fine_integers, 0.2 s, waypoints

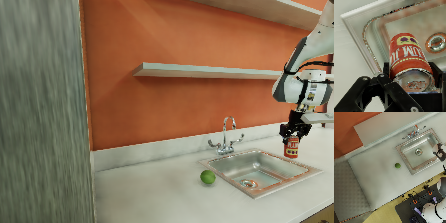R 474 -374 138, 23 -10 -97, 29 96 -3, 58. Camera -12 489 396, 91 -40 -12, -40 -92 -2
47386,-37432,13794,4153,28642,-905,5765

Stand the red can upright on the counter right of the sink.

47619,-41898,13794,3942,28561,-523,1821
